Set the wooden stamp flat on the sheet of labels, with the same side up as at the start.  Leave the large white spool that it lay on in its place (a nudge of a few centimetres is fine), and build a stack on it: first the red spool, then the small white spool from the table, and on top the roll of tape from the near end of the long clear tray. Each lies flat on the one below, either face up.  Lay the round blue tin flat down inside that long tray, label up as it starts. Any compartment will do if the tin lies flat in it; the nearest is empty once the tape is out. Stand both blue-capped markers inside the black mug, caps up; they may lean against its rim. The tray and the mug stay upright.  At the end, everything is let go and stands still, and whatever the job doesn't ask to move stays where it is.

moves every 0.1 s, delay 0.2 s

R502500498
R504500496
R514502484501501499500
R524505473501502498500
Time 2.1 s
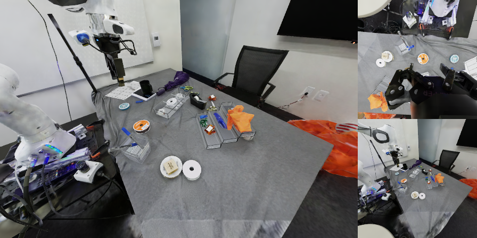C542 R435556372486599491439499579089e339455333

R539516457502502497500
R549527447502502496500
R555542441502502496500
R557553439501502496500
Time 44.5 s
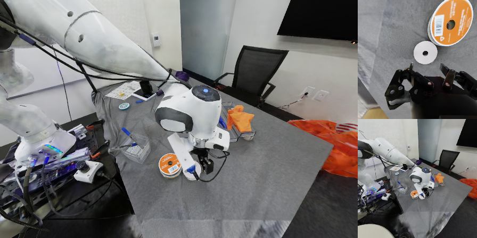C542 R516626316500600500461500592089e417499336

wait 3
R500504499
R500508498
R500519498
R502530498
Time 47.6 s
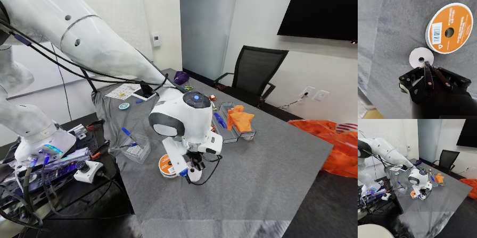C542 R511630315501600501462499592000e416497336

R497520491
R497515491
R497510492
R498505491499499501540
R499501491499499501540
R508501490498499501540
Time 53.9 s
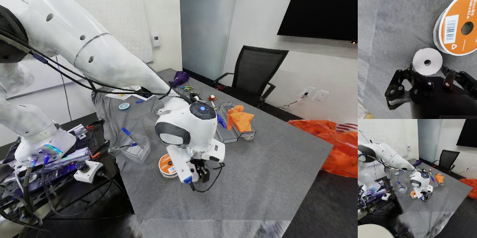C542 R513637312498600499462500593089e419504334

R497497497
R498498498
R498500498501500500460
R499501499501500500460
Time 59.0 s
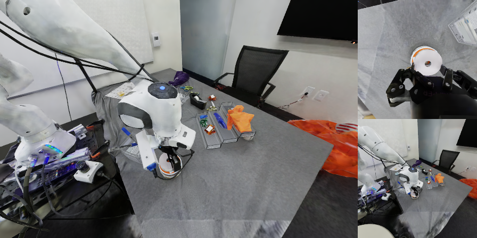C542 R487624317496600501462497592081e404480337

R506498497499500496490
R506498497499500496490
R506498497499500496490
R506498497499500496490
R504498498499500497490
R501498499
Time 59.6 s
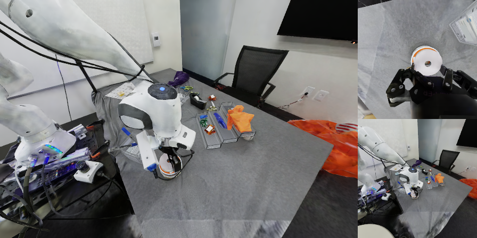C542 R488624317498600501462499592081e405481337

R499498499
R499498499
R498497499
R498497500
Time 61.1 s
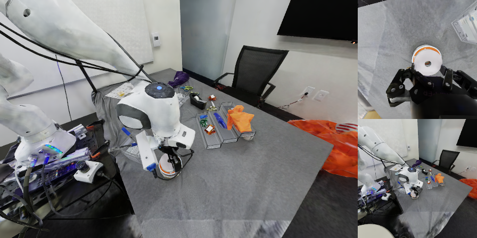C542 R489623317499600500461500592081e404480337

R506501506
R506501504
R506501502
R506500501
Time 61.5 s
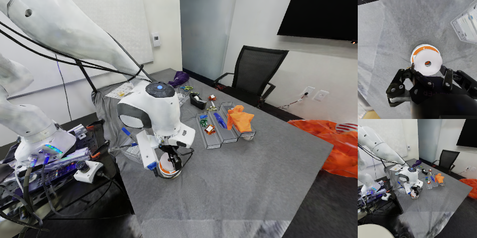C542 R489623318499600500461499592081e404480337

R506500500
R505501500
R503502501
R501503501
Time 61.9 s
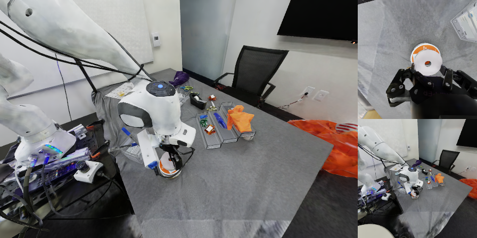C542 R490623318500600500461500592081e404480338

R500504501
R499504500
R499502499
R500501498
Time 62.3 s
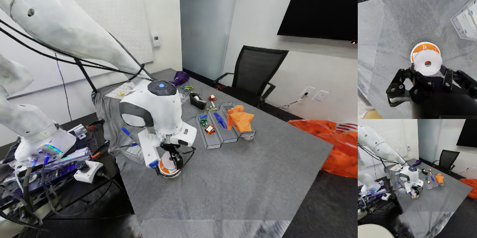C542 R490623319500600500462500592081e404480338

R500499498
hold
hold
hold
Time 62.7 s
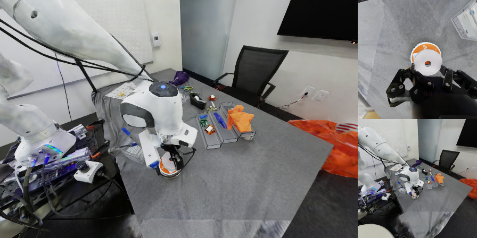C542 R490624318499600500462500592081e405481338

hold
R499499500500499500514
R499499500500500500508
R502499502500500500508
R506500503
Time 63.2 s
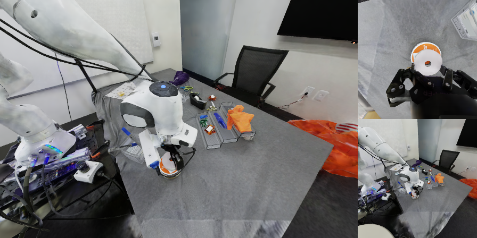C542 R490624318499600500462500592087e405481338

R506491503
R505483502
R503471502
R500460504
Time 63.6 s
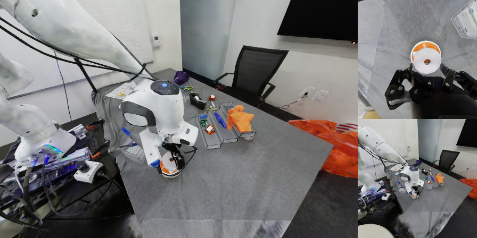C542 R492622319499600500461500592089e404480338

R495464519
R490473534499501501500
R482485557499502503473
R476494573498502504473
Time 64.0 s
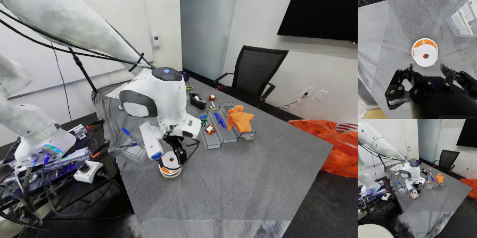C542 R493613322499600500461500592089e401477341

R473498582498502505476
R472498585498503505487
R472497583498503504500
R473496581499503504500
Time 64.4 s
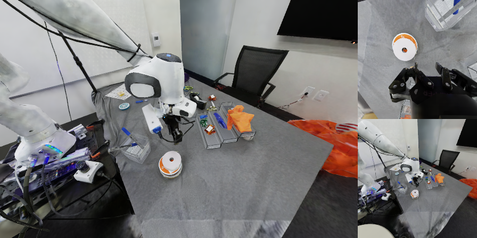C542 R488613346494600497463500593061e398475349

R474496580499503504500
R475496580499503505500
R477496580498503505500
R480496581498503505500
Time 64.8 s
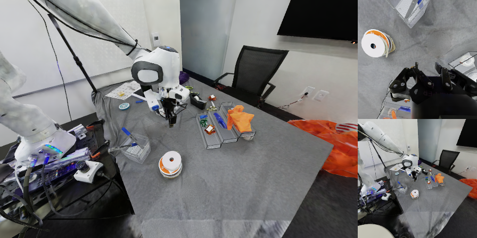C542 R481613373489599496465500594061e396475358

R483498582498504504500
R484502583498504504500
R487512577499503504500
R489521571499503505500
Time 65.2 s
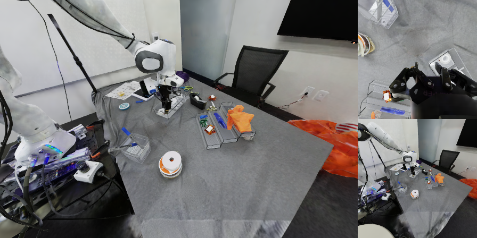C542 R474610398484599494468500595061e395476366

R494525551499502504500
R499526534500502503500
R502519518501502502500
R503511508501502502500
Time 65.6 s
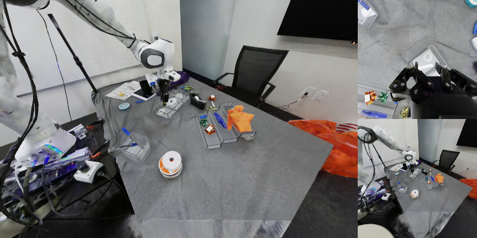C542 R470615416481598492469502595061e397481373

R503504505
R502500505
R502500504
R501501504
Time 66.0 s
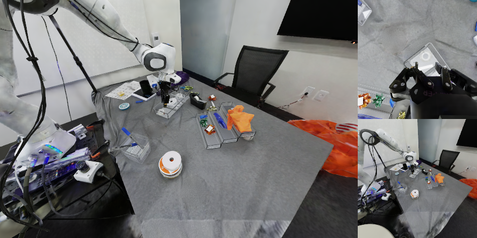C542 R471618417481598491469502595061e398484375

R500502503
R499502503
R499501503
R499500503
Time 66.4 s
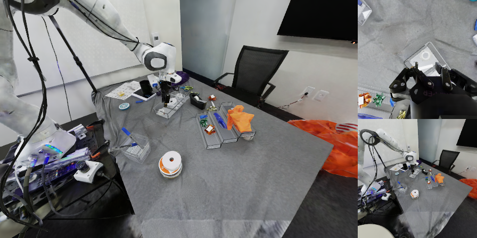C542 R471618418480598492470502595061e399484375

R499500502
hold
hold
hold
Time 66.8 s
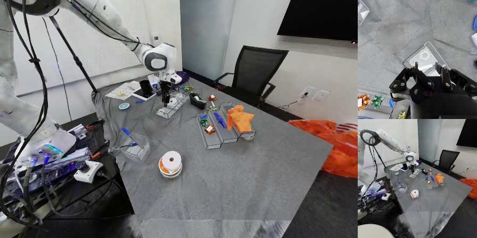C542 R471618418479598493471501596061e399485375

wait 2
R499504500501500500500
R497507501501501499500
R495518500
R494528499
R493536499
R493540498
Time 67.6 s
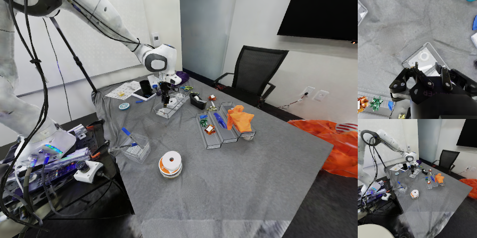C542 R470621419478597493472500596061e400486375

R495533499
R497524499
R500513500
R501505501
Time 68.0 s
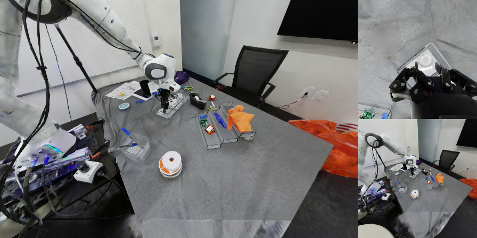C542 R467632418478597493472500596061e402490377

R502500501
R502500501
R502500501
hold
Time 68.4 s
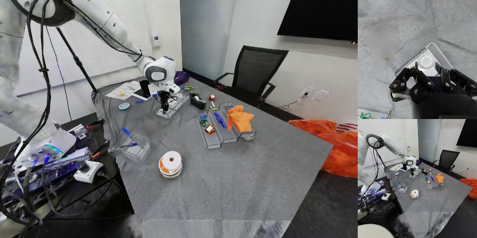C542 R468633418478597493472500596061e403491377

R498500499500500499460
R497499499500500500460
R498498499500500500460
R498498500500500500460
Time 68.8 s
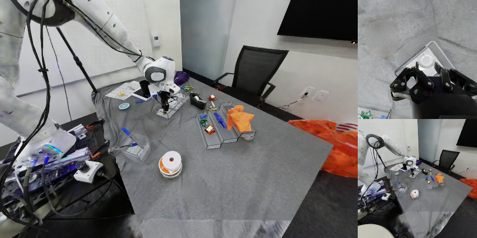C542 R468634418480598494472500596050e403491377

R499498500500500500460
R499498500500500500460
R500498500
hold
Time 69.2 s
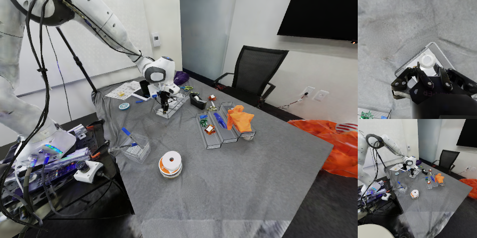C542 R468633418480598494472500596050e403491377

hold
hold
hold
hold
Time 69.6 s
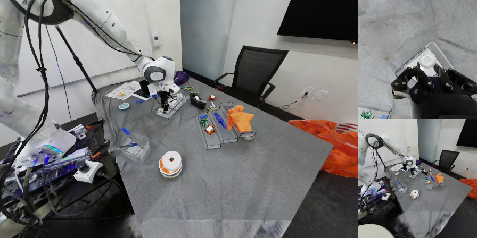C542 R468633418480598494472500596050e402490377

R500496500
R501492500
R504474501
R506458502
R508441501
R509430501
R509437497
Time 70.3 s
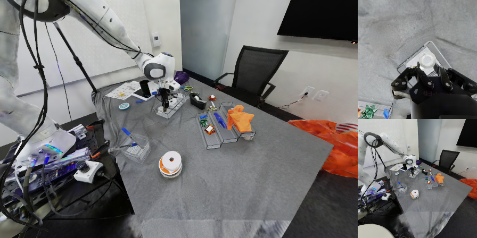C542 R470625419481598495472499596050e400486375

R509448492
R510470473
R511487456498500502490
R514498434498499502490
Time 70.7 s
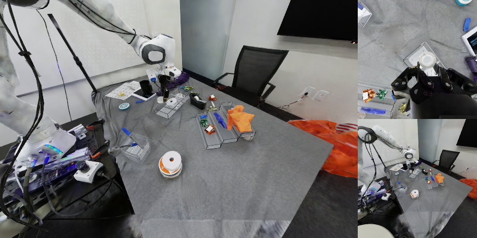C542 R472607419482598496472498596050e396479371

R514501418498499502490
R515500410
R516498410
R516497412
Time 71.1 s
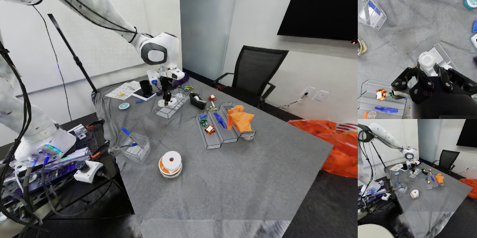C542 R477607399479598495473499596050e396477366

R516498414
R517498414499497499490
R517499414498497499490
R518499413498497499490
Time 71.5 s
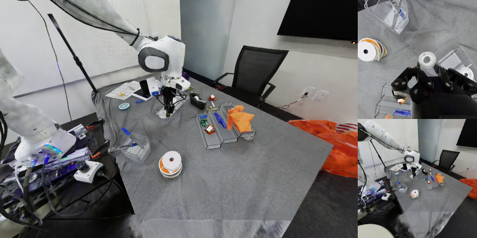C542 R481606372479598497474498597050e397475357

R519500413498497499490
R520500413498497499490
R521500413498497499490
R523501417497497499490
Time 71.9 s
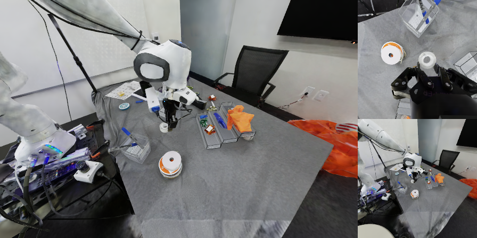C542 R484606347479598497474497597050e398475350

R524503422497497500490
R521505441497497501490
R518506459497497501490
R513508477497497502490
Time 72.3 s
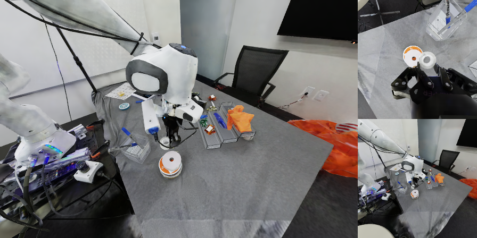C542 R488604324481598497474498597050e400476344

R510509488497498502490
R509518493497498502490
R508527493497498502490
R508530493497498502490
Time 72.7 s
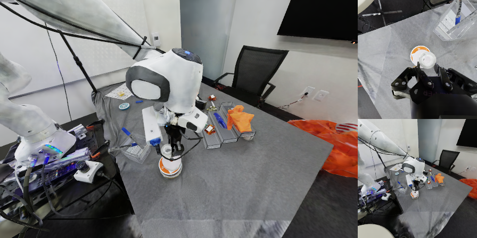C542 R489606320481598497474498596050e402478342

R510530494497498501490
R511524494498498500490
R512517495
R512510495
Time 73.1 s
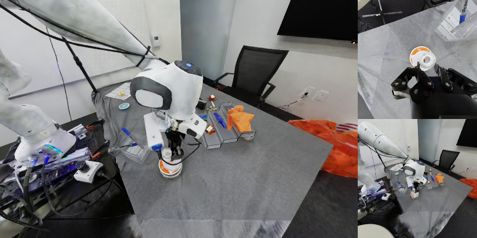C542 R488613319479598496473498596050e405481342

R511506495
R511505495
R510505495
R509505495
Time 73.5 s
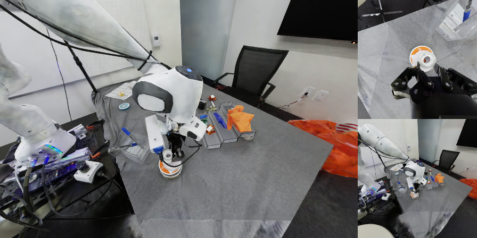C542 R489615319480598496473499596050e406482342

R506505496
R503503496
R501501497
hold
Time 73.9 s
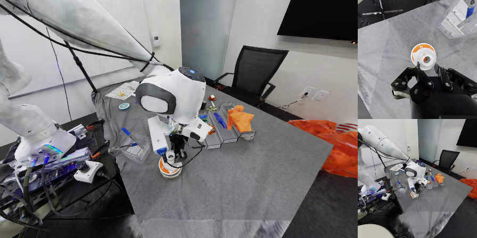C542 R492616318480598495472499596050e407484342

R498498500
R498498501
R498498501
R497498501
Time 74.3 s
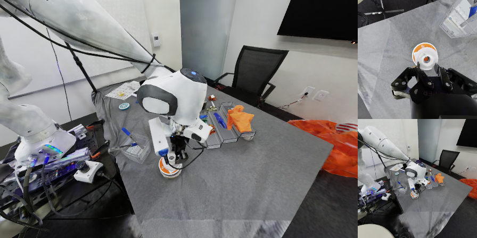C542 R492616318480598494472500596050e408484341

R497498500
R497498500
R497498500
R497498500
R497498500
R497498500
R497498500
R497498501
R497499501
R498499500
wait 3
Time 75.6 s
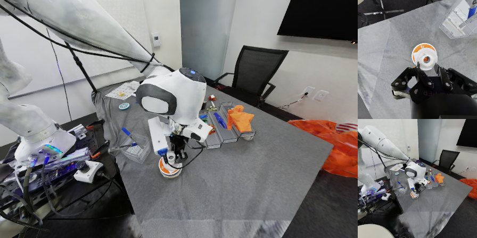C542 R491616318480598495472500596050e408484341

R500500500500500501521
R500500500500500500521
R501496500500500500521
R501492500500500500513
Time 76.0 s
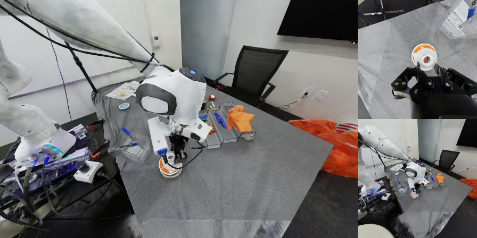C542 R491616318480598495472499596058e407484341

R498475502499496500500
R494459503499493500500
R482445510498481500500
R470438517498470500500
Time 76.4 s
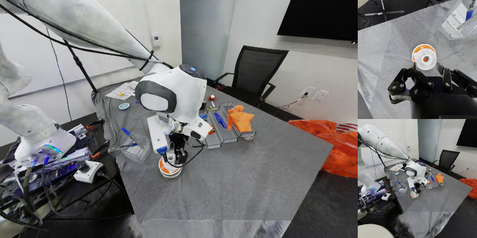C542 R491611318480598493470500595071e404480342

R458449523497460500500
R449463528497455501500
R445481529497452501474
R447494528498451499474
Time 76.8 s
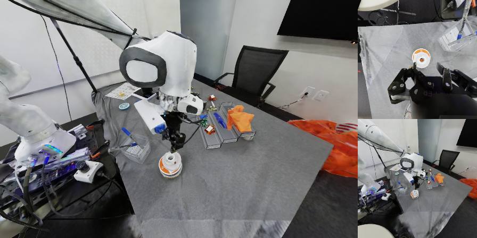C542 R483595321482597482439503579071e392470343

R449501527498450499478
R450502526499450499488
R451500527499449499500
R452498528499449498500
